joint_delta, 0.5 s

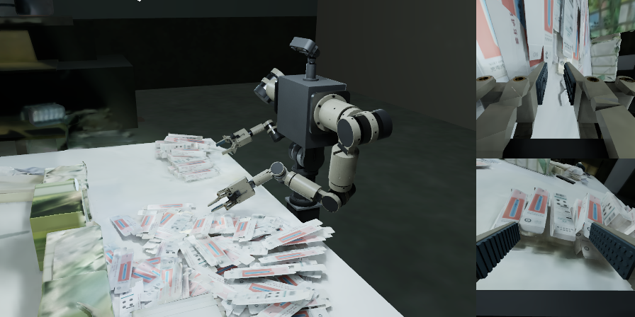R joints 46 -95 80 118 -54 -10 -152, 282 -452 100, 93 -1 -38, 10 -96 27, 76. L joints -83 -105 152 -95 57 62 -130, 489 115 55, 83 -22 -51, 44 -29 85, 20. Camera 944 1677 861, -32 -88 -34, -94 34 0

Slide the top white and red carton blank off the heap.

L528506466545568403449499
